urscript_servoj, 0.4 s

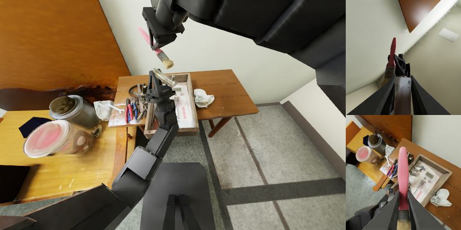R joints -88 14 77 -100 -89 -44 64, 583 84 413, 36 47 -81, 67 -73 -14, 17. L joints 9 4 -30 86 118 -64 1, 510 86 360, 52 19 83, -71 64 29, 30. Torso joints 20. Base. Camera 214 27 574, 51 0 -86, -1 -100 -1
servoj([-1.5331, 0.2433, 1.3521, -1.7522, -1.5550, -0.7752, 1.1149]) # right
rq_move(212) # right
servoj([0.1580, 0.0756, -0.5174, 1.5024, 2.0580, -1.1165, 0.0169]) # left
rq_move(178) # left
set_torso([0.020])
set_base([0.000, 0.000, 0.0000])

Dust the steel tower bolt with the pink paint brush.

servoj([-1.4847, 0.2913, 1.4017, -1.7522, -1.5550, -0.8219, 1.1150]) # right
rq_move(255) # right
rq_move(255) # left
set_base([0.000, 0.000, 0.0002])
